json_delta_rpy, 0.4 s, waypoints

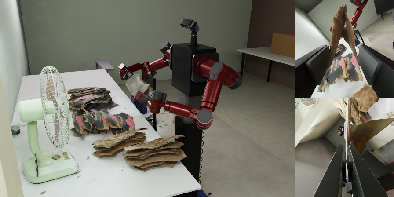R 377 -247 372, 2 100 -2, -67 0 -74, 3. L 400 130 335, -15 -99 -7, -82 16 -55, 45. Camera 944 1679 924, -32 -88 -34, -94 34 0

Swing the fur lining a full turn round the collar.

{"right": {"position": {"x": 0.0, "y": 0.0, "z": 0.2}, "grip": 0.00}, "left": {"position": {"x": -16.7, "y": 4.4, "z": -11.0}, "rotation": {"roll": 0.5, "pitch": 14.5, "yaw": 0.0}, "grip": 0.34}}
